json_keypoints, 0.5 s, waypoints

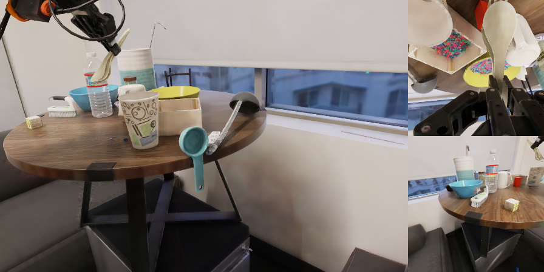R 466 -63 212, 61 6 -79, 4 99 11, 10. Camera 71 -611 233, 74 57 -36, 59 -80 -5
{"arm": {"points": [392.4, -69.6, 306.8, 465.1, -77.5, 210.5, 466.4, -47.5, 213.8]}}

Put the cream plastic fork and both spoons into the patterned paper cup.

{"arm": {"points": [372.5, -144.4, 297.4, 470.7, -152.8, 227.5, 469.9, -124.6, 228.7]}}
